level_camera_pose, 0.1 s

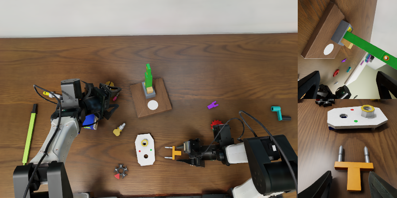R 124 917 138, -88 47 3, 3 0 100, 47. L -115 783 322, 69 54 48, 20 -79 58, 70. Camera 932, 0 93 38, 100 0 0
R531729284412547503503500600047 L471696331569554548520421558070

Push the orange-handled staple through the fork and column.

R531730285413549504505501600048 L471696330569554548520421558070
